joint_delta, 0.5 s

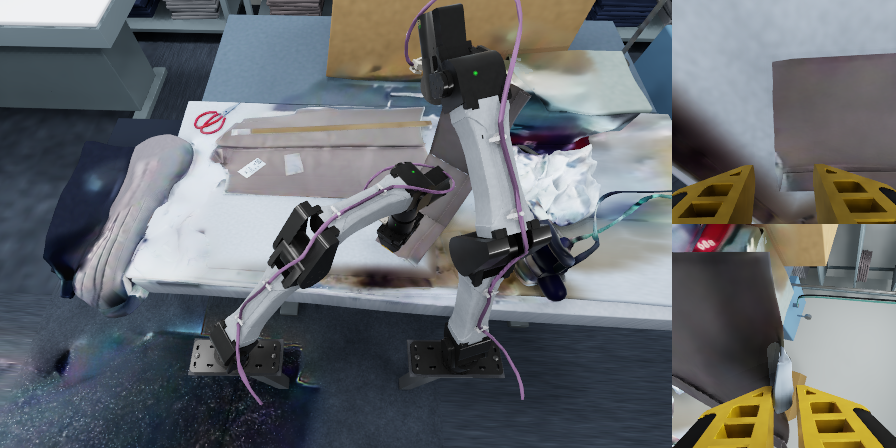R joints 17 112 143 -76 53 -53, 438 -255 415, 64 -64 -43, 32 -29 90, 8. L joints -54 137 124 -78 0 -106, 272 -125 61, 0 1 -100, 79 -61 -1, 29. Camera -118 7 880, 47 2 -88, 1 -100 -2

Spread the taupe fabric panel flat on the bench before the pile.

R500500500500500500492 L501508435573496495499
